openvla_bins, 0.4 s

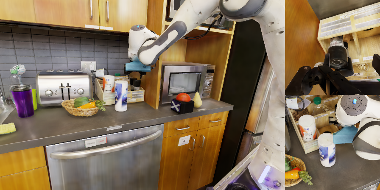R -50 -113 993, -8 61 79, -100 -1 -9, 73. Camera 367, 5 -96 -29

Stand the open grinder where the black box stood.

132 126 143 124 154 136 215
